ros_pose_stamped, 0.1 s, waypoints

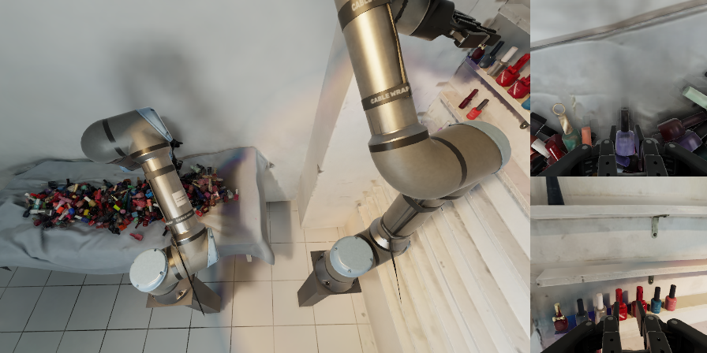R 327 -561 898, -25 -95 -18, -97 26 0, 24. L 631 443 61, -3 0 -100, -17 -99 0, 26. Camera -188 -29 1145, 57 -4 -82, -6 -100 0
right_pose: {position: {x: 0.3265, y: -0.5615, z: 0.8983}, orientation: {x: 0.466, y: -0.609, z: 0.392, w: 0.508}}
right_gripper: {position: 0.0238}
left_pose: {position: {x: 0.6306, y: 0.4427, z: 0.0608}, orientation: {x: 0.996, y: -0.086, z: -0.013, w: 0.001}}
left_gripper: {position: 0.0258}

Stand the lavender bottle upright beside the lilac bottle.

right_pose: {position: {x: 0.3259, y: -0.5618, z: 0.8991}, orientation: {x: 0.466, y: -0.607, z: 0.393, w: 0.509}}
right_gripper: {position: 0.0236}
left_pose: {position: {x: 0.6364, y: 0.4406, z: 0.0371}, orientation: {x: 0.996, y: -0.084, z: -0.012, w: 0.001}}
left_gripper: {position: 0.0264}
